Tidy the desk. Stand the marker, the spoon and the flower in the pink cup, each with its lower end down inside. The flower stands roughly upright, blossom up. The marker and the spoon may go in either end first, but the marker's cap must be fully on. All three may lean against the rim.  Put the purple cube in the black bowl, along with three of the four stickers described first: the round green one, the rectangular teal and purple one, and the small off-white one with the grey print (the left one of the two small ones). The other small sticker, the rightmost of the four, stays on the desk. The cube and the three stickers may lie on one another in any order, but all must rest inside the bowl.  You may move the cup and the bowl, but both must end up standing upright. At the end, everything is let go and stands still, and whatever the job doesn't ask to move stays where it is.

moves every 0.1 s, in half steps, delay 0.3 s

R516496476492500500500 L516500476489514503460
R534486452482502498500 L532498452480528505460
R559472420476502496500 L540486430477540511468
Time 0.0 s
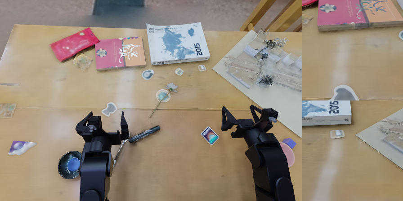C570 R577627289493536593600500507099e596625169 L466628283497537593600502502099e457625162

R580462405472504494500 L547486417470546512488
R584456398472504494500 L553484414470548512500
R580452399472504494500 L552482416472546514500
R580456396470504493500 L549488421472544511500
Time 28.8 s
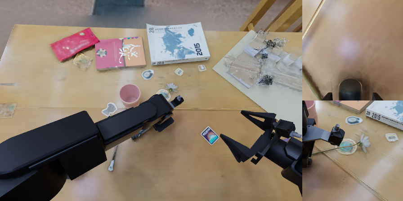C570 R559609271438542566574501568098e629611176 L509655282500600501558500419031e445575247

L496496507501498501482
L496496507500498500482
L496496507
L494496506
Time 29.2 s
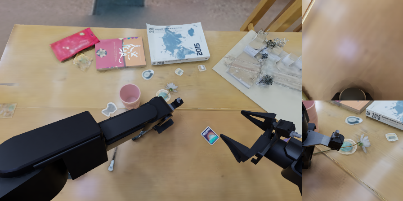C570 R559609271438542566574501568098e629611176 L509657281500600500558500418018e447575248

L497496506
L497496506
L499496504
L499496501
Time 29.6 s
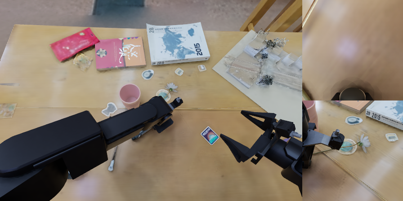C570 R559609271438542566574501568098e629611176 L509657281500600500558500419018e447574248

L500498500
L500498500
L501468501
L501438501
L503406514509500494490
L496396524514496489490
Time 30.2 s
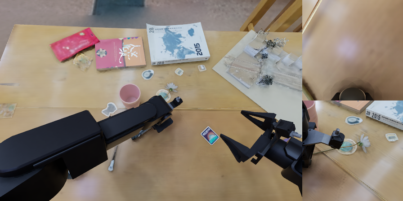C570 R559609271438542566574501568098e629611176 L508657281499600499559500419018e445573248

L488384542526490478490
L484378555536486468490
L475374558541482465490
L471374556543482466490
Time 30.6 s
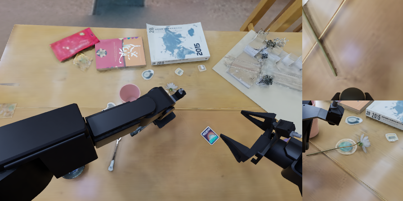C570 R559609271438542566574501568098e629611176 L508641285503600506561503421018e440567248

L471384551543482464490
L467392549546482464490
L457418542544480465490
L454446531540480464490
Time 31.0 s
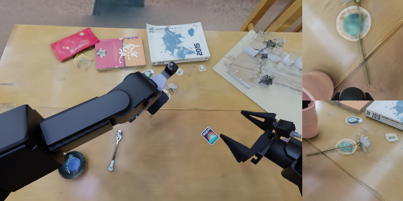C570 R559609271438542566574501568098e629611176 L504618297524591535572508431018e426562242

L453476521539480465490
L449486522540480466490
L450500515534482469490e477564439
L449506514531480472490e485564442
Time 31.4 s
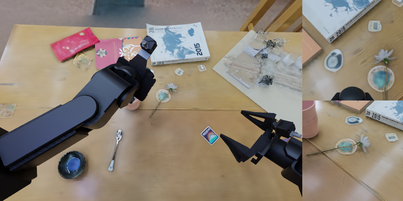C570 R559609271438542566574501568098e629611176 L498601307538565566582508444018e416563233

L459512510521484476490
L463514508514488486490
L470508507507492496490
L479510501
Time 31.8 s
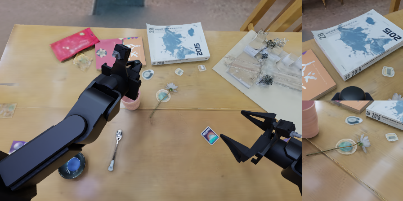C570 R559609271438542566574501568098e629611176 L492598311542535584589502454018e413573223

L483506500
L483506500
L483506500
L489506500
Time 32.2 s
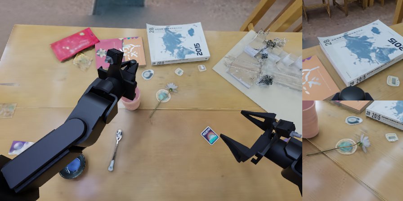C570 R559609271438542566574501568098e629611176 L490598312541529586590500457018e412576221

L494504500
hold
hold
hold
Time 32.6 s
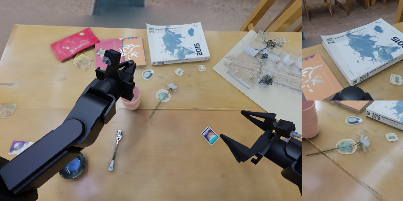C570 R559609271438542566574501568098e629611176 L488599312540529587591500458018e412577220

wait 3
L500528497
L497556494
L499584490
L504588490
L511580489
L520570489
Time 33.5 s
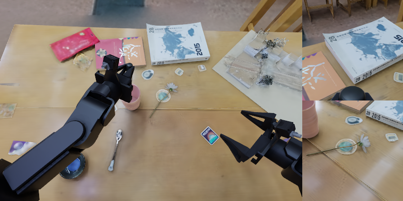C570 R559609271438542566574501568098e629611176 L486604312539528588591501459018e412578218

L524558490e521534496
L521554490e521532496
L517548492497500494490
L514536497
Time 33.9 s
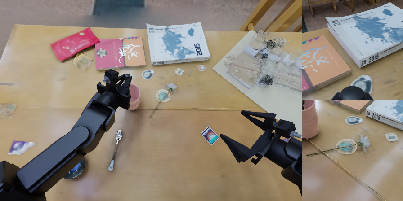C570 R559609271438542566574501568098e629611176 L484617310538529588591502460018e413583216

L517520500
L521510499
L523500500500502497518
L524500499500504497518
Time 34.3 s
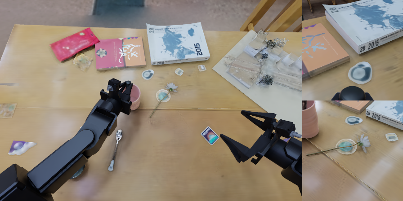C570 R559609271438542566574501568098e629611176 L483626309538530588592501460018e415586215

L524500499500504497517
L516500499
L508500500
L504500501
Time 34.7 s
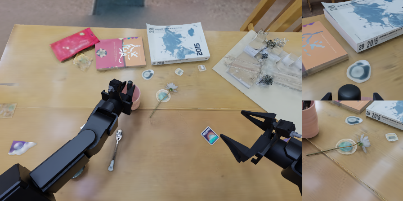C570 R559609271438542566574501568098e629611176 L485627309539530587591501459033e416587215

L506500500
L501500501
hold
hold
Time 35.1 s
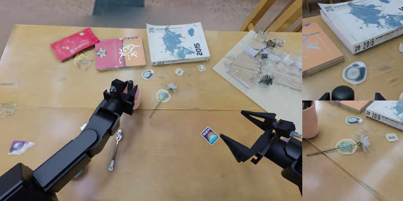C570 R559609271438542566574501568098e629611176 L486627309539529587591500459035e416587215

L490486476
L481470455
L472460423496502501517
L457464413490498504517
L465486411472494508510
L478506412456490509500
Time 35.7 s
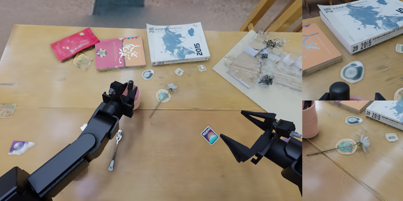C570 R559609271438542566574501568098e629611176 L485624305539530587591500459038e414586213

L489516415453490512500e483488480
L490526412449492514500e489492489
L487530415449490514500
L482528419450490515500
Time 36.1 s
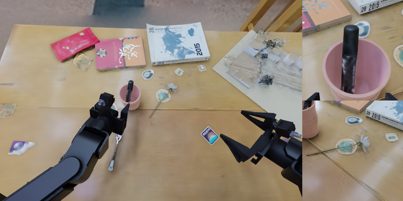C570 R559609271438542566574501568098e629611176 L478625289529554579594498467051e406581206

L484528426452492517500
L484526435453490515500
L492542466467494510500
L502558490480498505500
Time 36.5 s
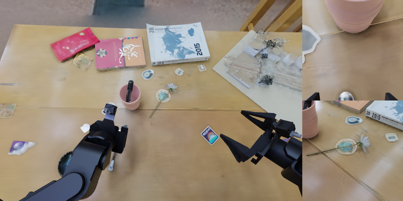C570 R559609271438542566574501568098e629611176 L475634271515584553597498476051e406581206

L501558507490496504500
L498548510494498503500e517526500
L497526506
L496514499
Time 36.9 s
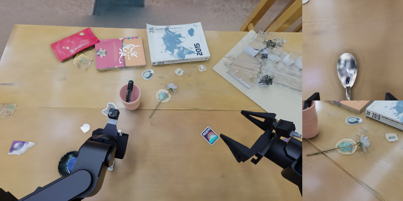C570 R559609271438542566574501568098e629611176 L473643265507593536598500481051e408581210

L496500501
L497498500
L497498500
hold
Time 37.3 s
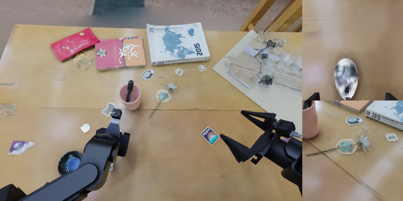C570 R559609271438542566574501568098e629611176 L474648266506594533598500480051e411584210

hold
hold
hold
hold
hold
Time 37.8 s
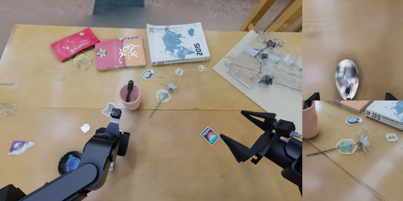C570 R559609271438542566574501568098e629611176 L473647266506594534598500481051e411584210

L497518511
L497534523
L494542520
L500536511
L501528501
L501524499
L503522494
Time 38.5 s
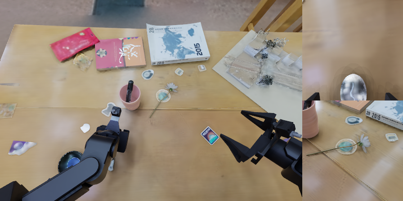C570 R559609271438542566574501568098e629611176 L472652269506594534598501481051e412586210

L506520492
L506514494499498499492
L506508497499500499492
L506508497500500500485
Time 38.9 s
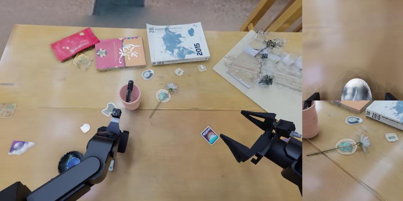C570 R559609271438542566574501568098e629611176 L472657269506594534598501481051e412587210

L500508497499498501485
L500508497499498501485
L499508499499500501485
L497508497499500501485
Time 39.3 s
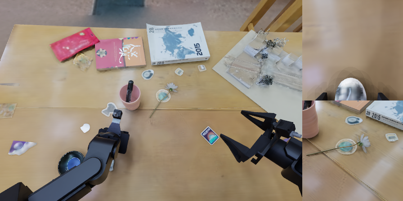C570 R559609271438542566574501568098e629611176 L473657268507594534598500481035e413588209

L492506500499498501486
L492506500499498501492
L492506500500498503492
L492506500500498503492
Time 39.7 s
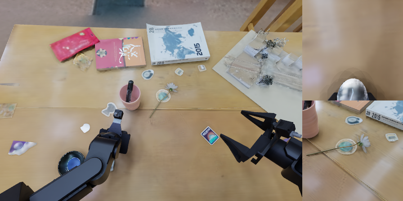C570 R559609271438542566574501568098e629611176 L474657268507594534598499480022e413588209

L493506499
L493506499
L493506499
L493506499
L493476501
L494448503
L507412518507502499490
L514384537518506496490
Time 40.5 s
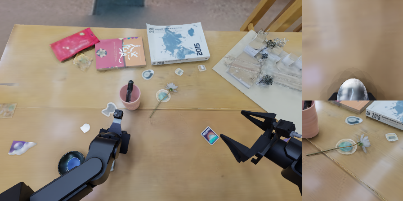C570 R559609271438542566574501568098e629611176 L473657268507594534598500481022e413588210

L528370562535508493490
L533368577545508492490
L535366584552508491490
L537364587558508491490e507500510
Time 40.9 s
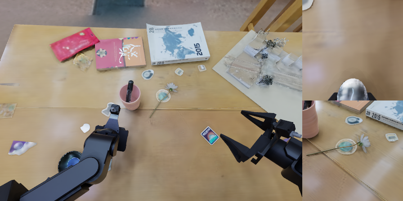C570 R559609271438542566574501568098e629611176 L473646271505593537599502483022e411584212

L542370580560508489490e514510509
L553376574558508485490
L556396560558510488490
L550398563561508488490
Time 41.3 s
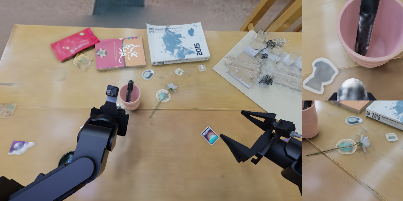C570 R559609271438542566574501568098e629611176 L475623288508574567598506482022e411582214

L542420557557506489490
L535438553558506491490
L529460541550504491490
L524470536544502493490e538542496
